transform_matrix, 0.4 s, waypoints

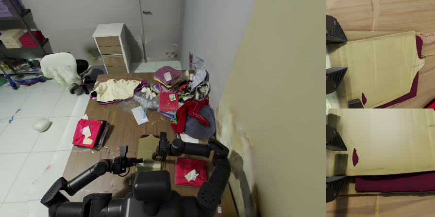R 369 -13 35, 3 23 -97, -13 -96 -24, 48. L 367 137 45, 40 -34 -85, -23 -94 27, 49. Camera -86 -61 1187, 64 -1 -77, -5 -100 -3
right matrix: 0.991 -0.130 0.027 0.369 -0.133 -0.963 0.235 -0.013 -0.005 -0.236 -0.972 0.035; gripper: 0.048
left matrix: 0.886 -0.230 0.403 0.367 -0.086 -0.935 -0.343 0.137 0.456 0.269 -0.848 0.045; gripper: 0.049

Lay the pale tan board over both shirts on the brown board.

right matrix: 0.993 -0.117 0.030 0.368 -0.121 -0.956 0.265 -0.001 -0.003 -0.267 -0.964 0.042; gripper: 0.044
left matrix: 0.888 -0.251 0.385 0.357 -0.092 -0.918 -0.387 0.123 0.450 0.308 -0.838 0.050; gripper: 0.044
